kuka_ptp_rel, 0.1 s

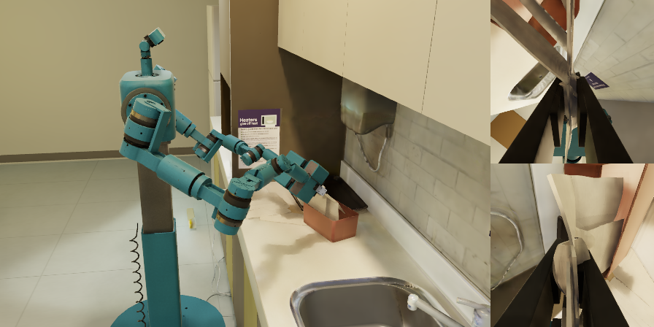R joints 158 -53 3 96 38 -37 -34, 643 -242 188, 64 47 -61, -61 -17 -77, 9. L joints 38 103 -18 -53 -23 11 -150, 612 -165 193, 52 -82 -23, 62 17 77, 9. Camera 125 -1769 884, 13 93 -34, 99 -14 0

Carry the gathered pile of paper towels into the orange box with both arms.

R: PTP_REL {A1 -0.02, A2 -0.33, A3 0.00, A4 -0.42, A5 0.74, A6 -0.25, A7 -0.85}
R: GRIP(2.8)
L: PTP_REL {A1 -0.21, A2 -0.02, A3 0.64, A4 0.53, A5 -1.25, A6 -0.37, A7 -0.06}
L: GRIP(2.2)
